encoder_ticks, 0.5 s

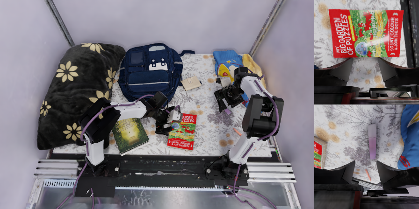R joints -9 103 74 -54 -11 -33, 322 -343 59, 15 16 -97, 43 -90 -8, 74. L joints -46 108 61 -14 38 43, 222 -37 20, -15 -69 -71, -98 19 3, 85. Camera -186 4 946, 51 2 -86, 2 -100 -2
1946,3217,2885,1433,1926,1670,74,1522,3276,2746,1889,2476,2540,85

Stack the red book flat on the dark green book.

1957,3137,2800,1406,1860,1748,75,1469,3249,2665,2068,2429,2383,86
